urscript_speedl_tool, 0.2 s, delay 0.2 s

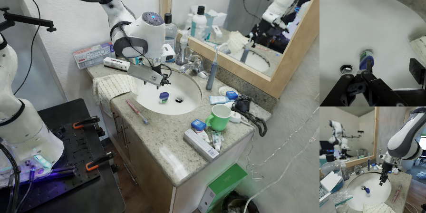R -29 533 697, -3 96 29, -92 -14 38, 61. Camera 597, 1 70 72, 100 -1 0

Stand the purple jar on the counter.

speedl(in_tool([-0.084, 0.010, 0.111, 0.27, 0.19, 0.78]), a=5)
rq_move(59)
